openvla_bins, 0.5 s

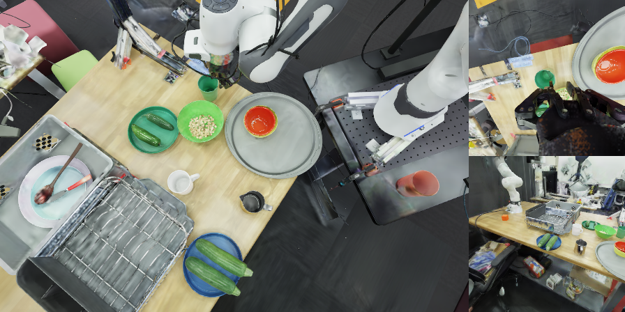R -53 -248 810, -7 15 99, 66 75 -7, 39. Camera 854, 0 -28 -96

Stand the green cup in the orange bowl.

128 128 128 127 128 128 110
